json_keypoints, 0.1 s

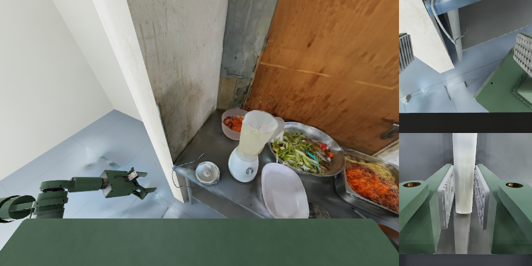R 176 -862 35, 0 0 -100, -48 88 0, 17. L 382 236 160, 37 -44 -82, -77 -64 0, 85. Base. Head 0 48. Camera 113 -1 804, 68 0 -74, 0 -100 0
{"right": {"points": [176.0, -861.6, 154.7, 184.6, -877.8, 34.7, 166.8, -845.3, 34.7]}, "left": {"points": [338.1, 288.8, 258.6, 342.2, 202.7, 160.0, 422.8, 270.1, 160.4]}, "base": [0.0, 0.0, 0.000], "head": [0.000, 0.837]}

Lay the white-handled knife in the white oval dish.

{"right": {"points": [171.7, -859.2, 163.3, 176.2, -868.0, 43.3, 166.6, -850.4, 43.3]}, "left": {"points": [338.1, 288.8, 258.5, 342.1, 202.6, 159.9, 422.7, 270.1, 160.2]}, "base": [-0.1, 0.0, 0.000], "head": [0.000, 0.835]}
